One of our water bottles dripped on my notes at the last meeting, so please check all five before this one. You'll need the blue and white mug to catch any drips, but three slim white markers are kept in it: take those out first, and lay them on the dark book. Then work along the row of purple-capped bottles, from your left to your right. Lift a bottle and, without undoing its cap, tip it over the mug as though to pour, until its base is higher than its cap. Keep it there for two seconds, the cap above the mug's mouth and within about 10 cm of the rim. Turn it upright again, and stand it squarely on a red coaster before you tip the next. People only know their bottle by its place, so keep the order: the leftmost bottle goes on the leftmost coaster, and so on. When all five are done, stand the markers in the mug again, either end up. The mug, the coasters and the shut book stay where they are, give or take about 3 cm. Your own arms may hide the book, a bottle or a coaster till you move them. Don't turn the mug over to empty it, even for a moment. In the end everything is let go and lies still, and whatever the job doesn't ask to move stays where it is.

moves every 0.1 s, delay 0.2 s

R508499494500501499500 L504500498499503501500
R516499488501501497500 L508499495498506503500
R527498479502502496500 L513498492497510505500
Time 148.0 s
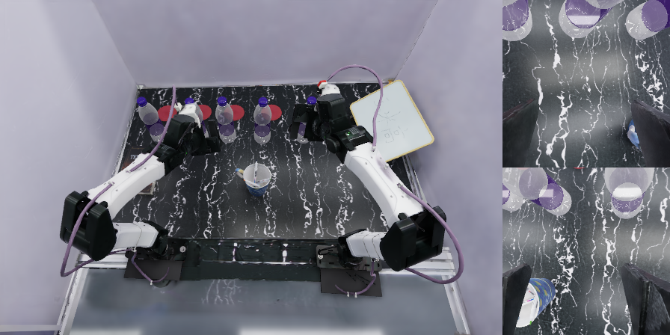C560 R535683390480562576597526505091 L458702389526560575595468493091

R535494472504503494500 L518495491496513506500
R539490470505502493500 L523490491496516506500
R529492477504501494500 L519487494498513504500
R529496478503501493500 L519488492498514505490
R529500476502501492500 L519490490497515505490
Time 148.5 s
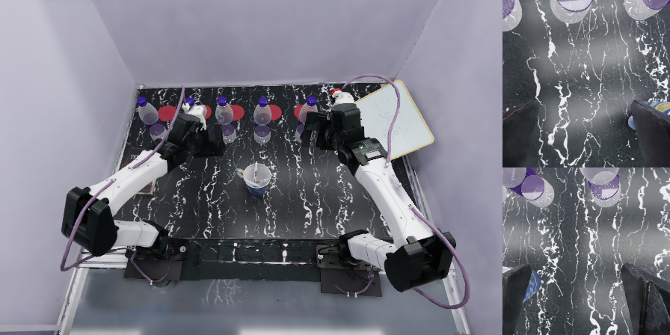C560 R547681381487559579598522500091 L462703385530567568595474484091

R535502471502502491500 L523489489497516506492
R528498476502501492500 L520489491498514504500
R527497475503501492500 L519490490497514505493
R527499473502501491500 L519490489497515505493
R533501468502503490500 L523489488496517506495
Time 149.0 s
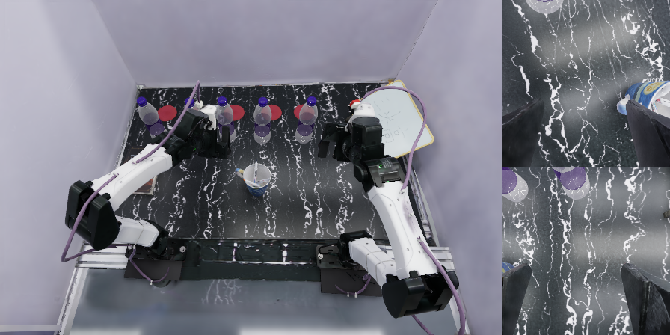C560 R557680372494557582599515497091 L467702381534572560594479472079

R526501474502502491500 L519490490497514504500
R520499477502501492500 L522491486496517506493
R517501479501501492500 L525491483495519507493
R513504485499500494500 L533491479494524509488
R509502490500500495500 L535492476493526510493
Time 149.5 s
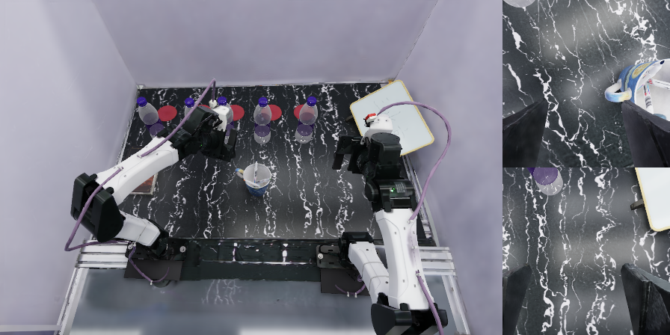C560 R567679363503554584599507492091 L474700377537578550589484457069

R502501497500498497500 L532496474492526511488
R500501499500498498500 L529499473491526511493
L526503473491526511495
L523505474491524511500
L516504479493519508500
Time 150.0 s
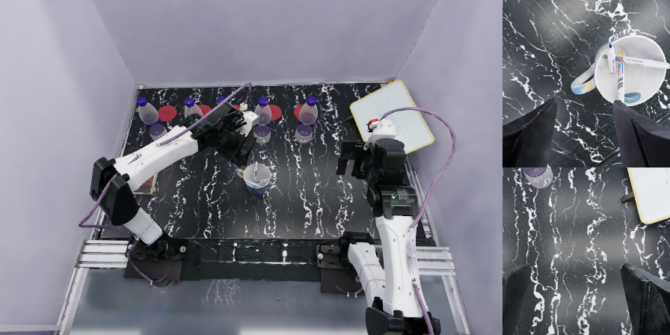C560 R570680360506554584599504491091 L486700370539587531575490434055

L512505481494517507500
L509504484495515505500
L509503487496514504500
L510503488496512503500
L509502489497511503500
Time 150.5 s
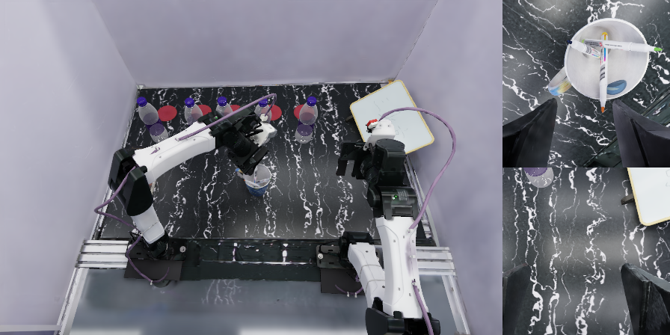C560 R570680360505554584600503492091 L490704364534592518562492422055

L509501490497510502500
L508501491497510502500
L507502492497509502500
L506500493497508501500
L506498494498506500500
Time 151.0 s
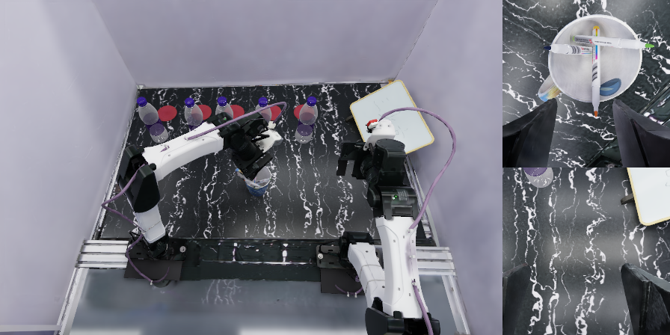C560 R570680360505554584600503492091 L491707362530595512555493417055

L506495495498505499500
L506493496499504498500
L506493496499503498500
L506494496499503498500
L505495496499503499500
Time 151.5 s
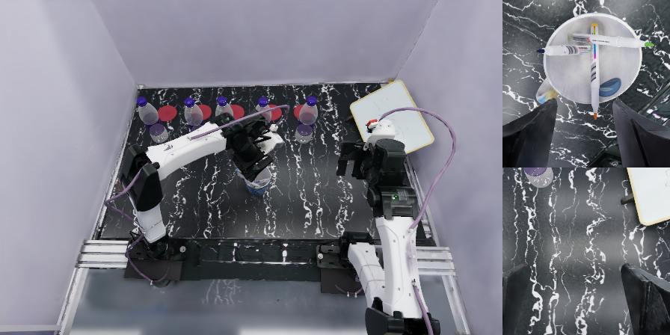C560 R570680360505554584600503492091 L491708361530595510553493415055

L503497497
L501500498
hold
hold
hold
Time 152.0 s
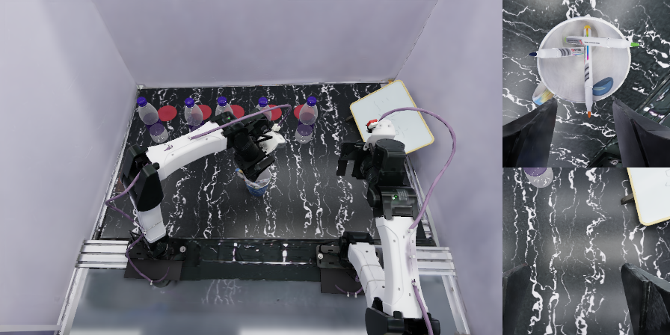C560 R570680360505554584600503492091 L493706360531595508550491414055

hold
L501503500499500502482
L503506499497500505482
L506515499494500511473
L508523499492500515485
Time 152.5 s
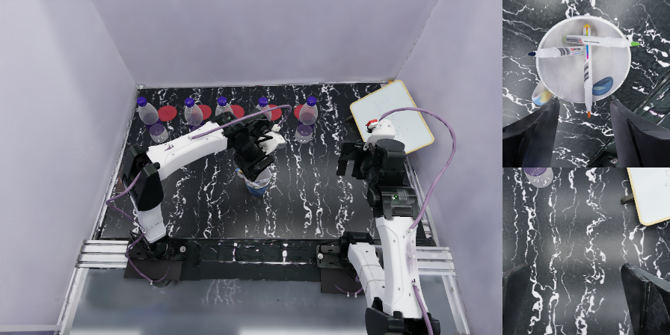C560 R570680360505554584600503492091 L493707360530595507550491414039

L504520498493500514490
L494520495493499516500
L486514492493499517500
L487507494495498514500
L489509496497498511500
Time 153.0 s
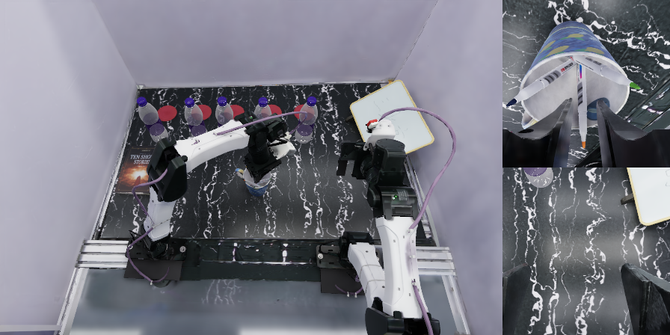C560 R570680360505554584600503492091 L497715360515599496549489413024

L490510497498498508500
L492509499500498505500
L494510500501498504500
L495511500501498504500
L495513500501498504500
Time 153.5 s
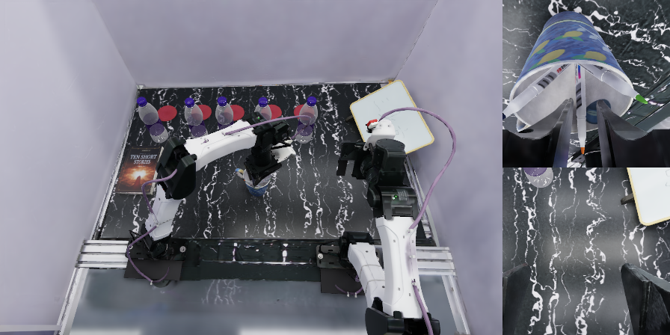C560 R570680360505554584600503492091 L496717359509599493549489413024

L495514500501498504500
L495515500501497503500
L495513500501497503500
L495511501501497503500
L496508501501498503500
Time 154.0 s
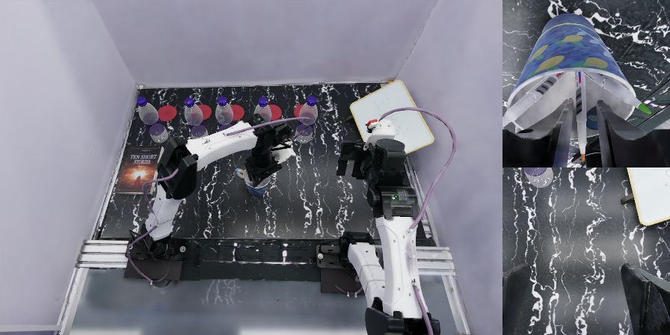C560 R570680360505554584600503492091 L495719359508599493549490413024

L496508501501498503500
L495507501501498503500
L495507501501498503500
L496506500501498503500
L496504500
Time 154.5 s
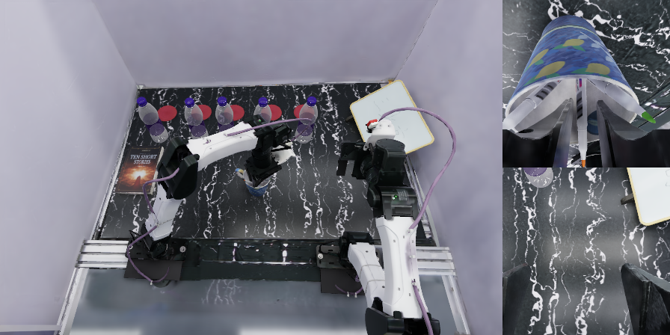C560 R570680360505554584600503492091 L495720359507600493549490414024

L498502500
hold
hold
hold
L500500499500500500476
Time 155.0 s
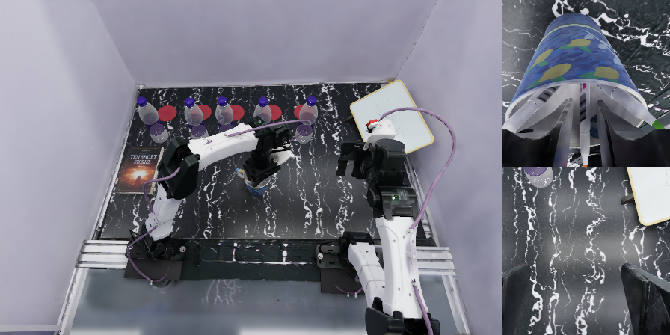C560 R570680360505554584600503492091 L494721359505600494551492414024

L500500499500500500476
L500500500500500499485
L500500500500500499492
L500500500500500499492
L500500500500500499492
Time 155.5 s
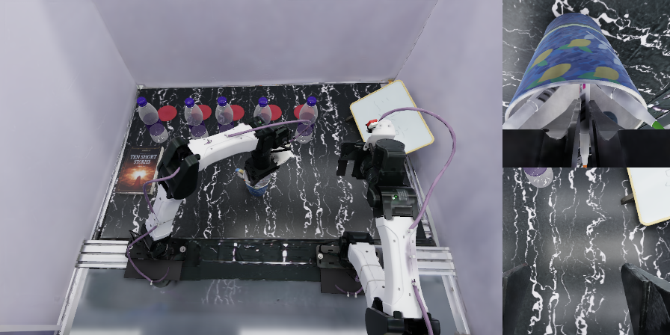C560 R570680360505554584600503492091 L494721359505600494551492414009

L499493499
L497487498
L494476497
L492465497
L491459496
L491454497
L493461498
L495468499
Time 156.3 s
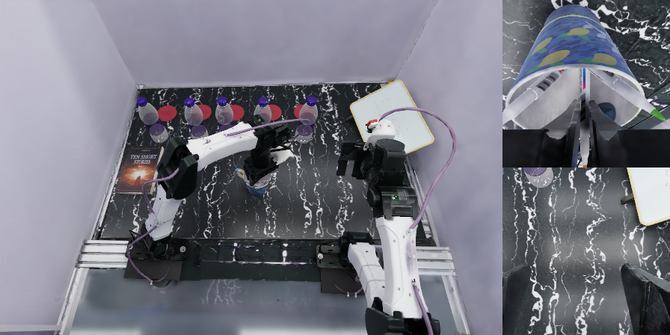C560 R570680360505554584600503492091 L493717358504600493551492414009

L496476500
L497479501
L498480501
L499480502501500497492
L500481502501500497492
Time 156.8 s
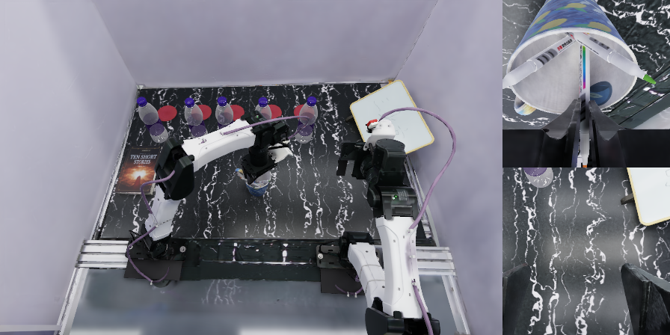C560 R570680360505554584600503492091 L492714357503600493551492414009

L500486501
L499494499
hold
L500503500
L500504500
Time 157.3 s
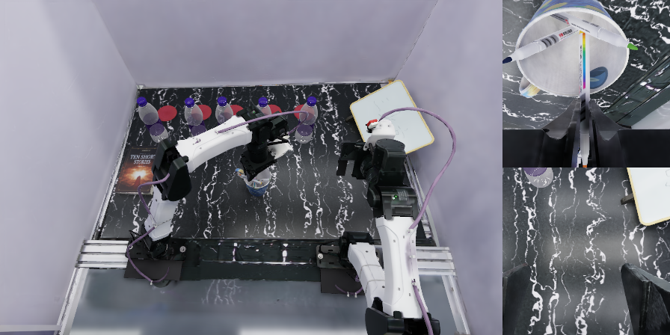C560 R570680360505554584600503492091 L492708357506600494551492414009

L500504501
L500504501
L501504500
L501504500
L501504500
L501504500
L501504500
L498494499501497500492
L496485498501495499492
L488464497504488498492
L480444496506481496492
L472431498509475494492
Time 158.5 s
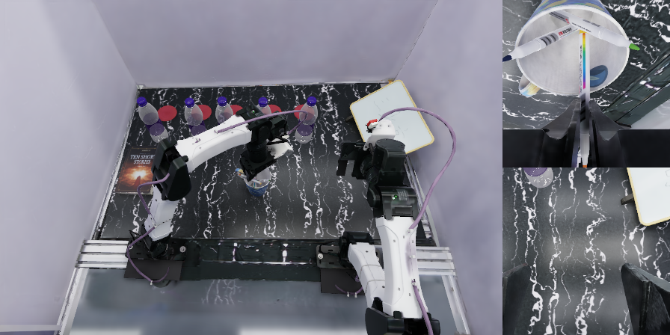C560 R570680360505553584600503492091 L491708357505600493552492415009

L466427499512472494492
L460440500512470496492
L458455500510470499492
L457471502510470501492
L456482504509470503492
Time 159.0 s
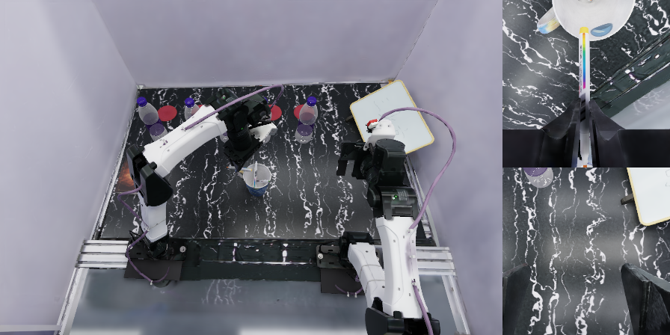C560 R570680360505553584600503492091 L482686356514599507574494433009

L454492504509470504492
L455496507510469503492
L455502509512469503492
L458505513514470503492
L460509516515470503492
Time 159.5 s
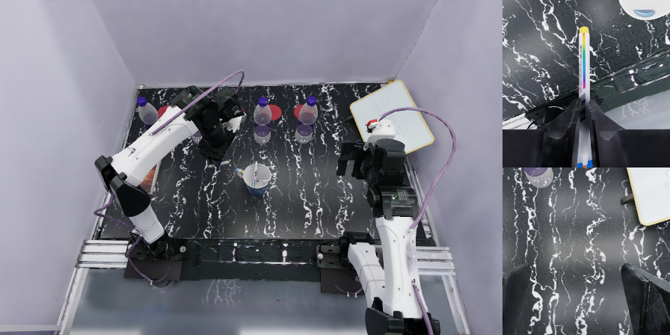C560 R570680360505553584600503492091 L466683356507598517592501460009

L462512519515470503492
L462516520516470504492
L462517521516471505492
L462518521517471506492
L462518522517471506492
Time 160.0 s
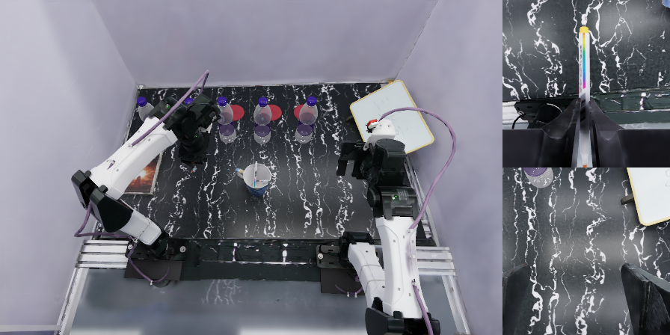C560 R570680360505553584600503492091 L451689359493596527599509492009

L461519522517471507492
L461519521517471508492
L460518521517471508492
L460518520517471509492
L459517520517471510492
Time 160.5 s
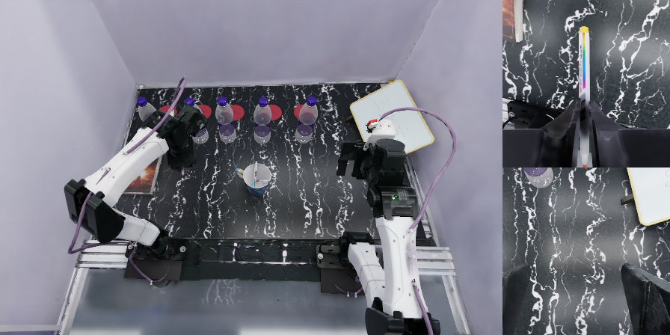C560 R570680360505553584600503492091 L438699363475591532595517525009

L459516519518471510492
L458515518518472511492
L457514517517472511492
L457512516517472512492
L456511515517472513492
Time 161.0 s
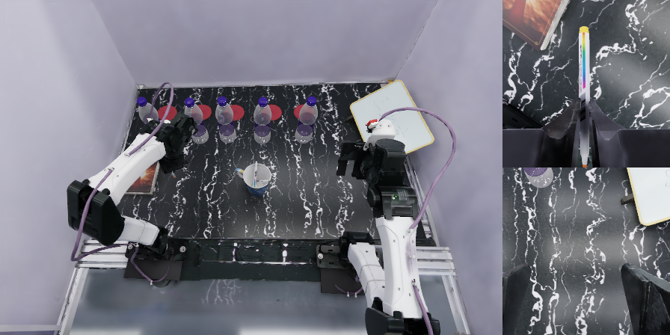C560 R570680360505553584600503492091 L424708366456585530580522555009

L455512514516472513492
L453513512515472514492
L452513511515472514492
L452512510516473514492
L451512509516473514492
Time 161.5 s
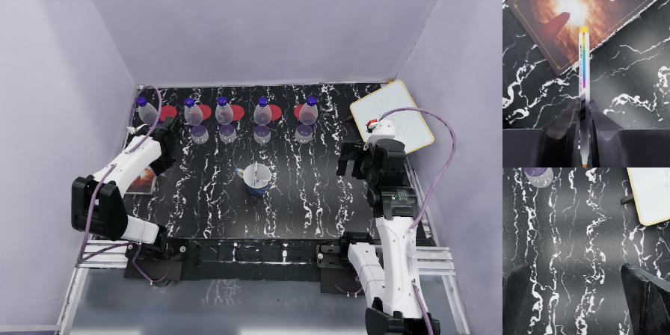C560 R570680360505553584600503492091 L409715370439576523556521580009

L451512508516473514492
L455512508516475513491
L459512507516476513492
L471506506513484511491
L475505506513485511492
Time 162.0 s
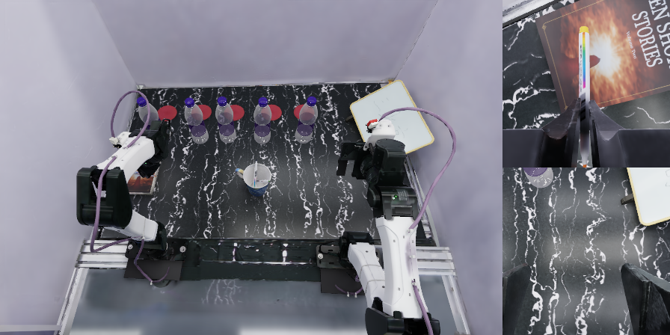C560 R570680360505553584600503492091 L394722371428568510526513596009

L477505504513484511492
L480504502510487510492
L484506500508489509492
L488506500507492508492
L490504500506493508492
